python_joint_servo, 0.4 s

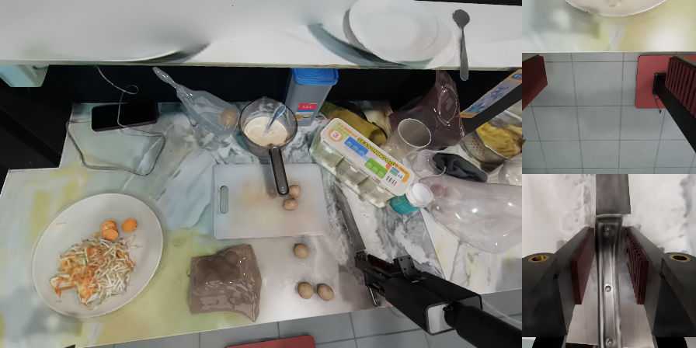R joints -50 72 56 -111 27 104 65, 454 -133 39, 41 4 -91, 8 -100 -1, 25. L joints 50 72 -95 -113 -48 143 -49, 370 463 143, 0 1 -100, -2 -100 -1, 86. Camera 433 176 618, 40 -14 -91, -10 -99 11
right.servo_j([-0.865, 1.252, 0.986, -1.938, 0.471, 1.822, 1.133])
right.gripper.move(0.025)
left.servo_j([0.873, 1.260, -1.652, -1.980, -0.836, 2.502, -0.861])
left.gripper.move(0.086)

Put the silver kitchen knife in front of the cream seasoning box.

right.servo_j([-0.883, 1.252, 0.970, -1.920, 0.451, 1.784, 1.134])
right.gripper.move(0.020)
